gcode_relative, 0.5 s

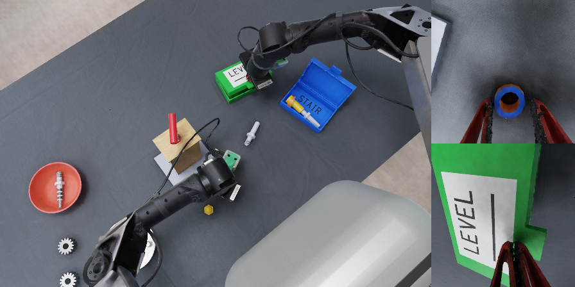R 498 -285 81, 18 3 -98, -97 19 -17, 0. L 319 -30 15, 4 -7 -100, -92 -39 -1, 35. Camera 222 61 919, 21 -17 -96, -63 -77 0

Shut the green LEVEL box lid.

T1 G91 G1 X-5.3 Y1.7 Z-20.3
T2 G91 G1 X0.0 Y0.0 Z0.0 A0.0 B0.0 C0.0 S35.1
